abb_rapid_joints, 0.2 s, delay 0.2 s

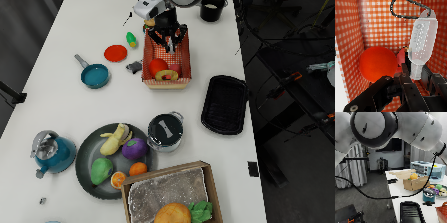R joints -28 45 -7 -75 9 111 -99, 597 -365 127, -10 14 -99, -88 45 15, 24. Camera 838 122 677, -19 -41 -89, -90 43 0
MoveAbsJ [-27.6,45.2,-7.1,-75.1,9.3,111.3,-98.8], vmax, fine, tool0;
g_MoveTo 24.0;

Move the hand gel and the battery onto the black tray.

MoveAbsJ [-21.4,30.1,-8.3,-99.8,7.5,122.2,-92.3], vmax, fine, tool0;
g_MoveTo 0.3;
